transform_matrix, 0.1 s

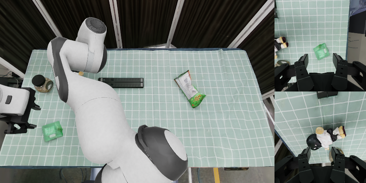R 645 293 164, 6 51 -86, -99 12 0, 47. L 349 347 304, 0 0 -100, -100 -2 0, 53. Camera 239 -25 839, 37 2 -93, 3 -100 -1
right matrix: -0.106 -0.993 0.058 0.645 -0.852 0.121 0.509 0.293 -0.512 0.005 -0.859 0.164; gripper: 0.047
left matrix: 0.019 -1.000 0.000 0.349 -1.000 -0.019 0.000 0.347 0.000 0.000 -1.000 0.304; gripper: 0.053

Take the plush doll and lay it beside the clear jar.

right matrix: -0.105 -0.993 0.061 0.646 -0.853 0.122 0.507 0.293 -0.511 0.001 -0.860 0.163; gripper: 0.046
left matrix: 0.018 -1.000 0.000 0.349 -1.000 -0.018 0.000 0.347 0.000 0.000 -1.000 0.304
